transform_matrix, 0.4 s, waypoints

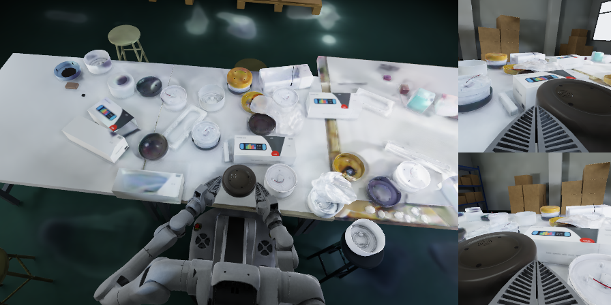R 494 -87 154, 90 33 -27, 33 -94 -6, 0. L 509 104 152, 86 -44 -26, -44 -90 5, 0. Camera -112 25 1411, 53 3 -85, 10 -99 2
right matrix: 0.277 0.332 0.902 0.494 0.041 -0.942 0.334 -0.087 0.960 -0.056 -0.275 0.154; gripper: 0.000
left matrix: 0.261 -0.440 0.859 0.509 -0.070 -0.896 -0.438 0.104 0.963 0.054 -0.265 0.152; gripper: 0.000

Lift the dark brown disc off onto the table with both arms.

right matrix: 0.284 0.349 0.893 0.478 0.034 -0.934 0.354 -0.028 0.958 -0.070 -0.278 0.124
left matrix: 0.273 -0.449 0.851 0.484 -0.065 -0.891 -0.450 0.152 0.960 0.067 -0.272 0.122; gripper: 0.001
